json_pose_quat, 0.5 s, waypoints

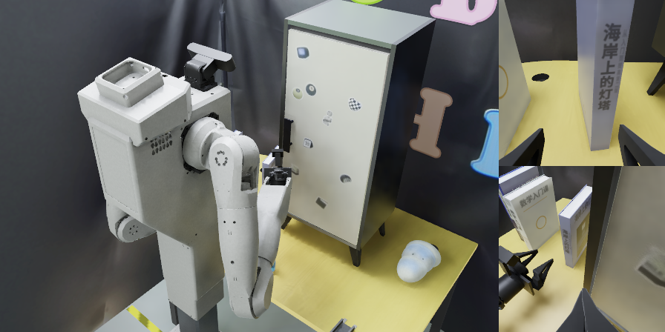R 409 -73 366, 69 55 -47, 63 -78 2, 0. L 490 135 136, 99 8 -13, 8 -100 1, 60. Camera -845 -986 1461, 63 53 -56, 64 -77 0
{"right": {"position": [0.409, -0.073, 0.366], "rotation": [0.164, -0.806, -0.291, -0.489], "gripper": 0.000}, "left": {"position": [0.490, 0.135, 0.136], "rotation": [0.025, -0.750, -0.033, -0.660], "gripper": 0.060}}

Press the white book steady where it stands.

{"right": {"position": [0.411, -0.058, 0.374], "rotation": [0.155, -0.792, -0.317, -0.498]}, "left": {"position": [0.496, 0.119, 0.133], "rotation": [0.035, -0.733, -0.039, -0.678], "gripper": 0.062}}
